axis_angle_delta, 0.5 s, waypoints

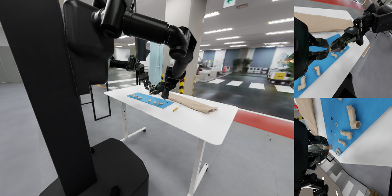R 414 -52 80, -5 87 -49, -70 32 64, 15. L 424 -25 102, -7 -64 -77, -81 49 -33, 7. Camera -281 -703 361, 66 67 -33, 71 -70 0

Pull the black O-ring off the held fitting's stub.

right position: 0.0 0.1 0.1; rotation: 0.88 -0.13 0.45 0.2; gripper: 0.0
left position: 0.0 0.4 0.5; rotation: -0.63 -0.78 0.03 0.3; gripper: 0.5
